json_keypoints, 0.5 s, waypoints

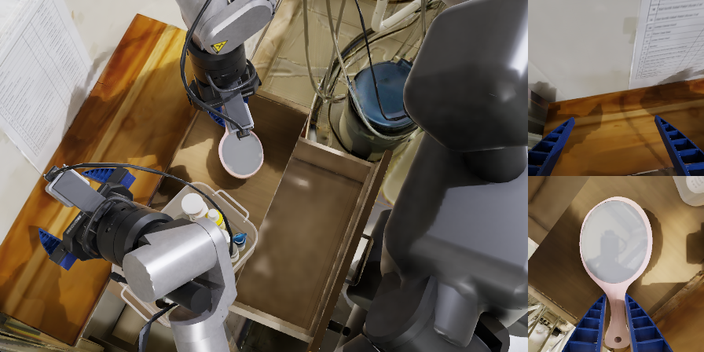R 405 -58 14, -12 12 -99, 72 69 -1, 23. L 535 227 148, 81 -10 -57, -14 -99 -2, 102. Camera 146 366 1112, 13 -30 -95, -91 -41 0
{"right": {"points": [419.7, -72.8, 132.0, 389.5, -73.2, 13.9, 420.2, -43.8, 13.6]}, "left": {"points": [438.0, 239.0, 217.0, 527.1, 166.4, 146.8, 543.9, 287.4, 149.3]}}

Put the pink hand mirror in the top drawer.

{"right": {"points": [417.7, -70.9, 140.0, 395.9, -63.3, 21.8, 410.3, -49.4, 21.7]}}
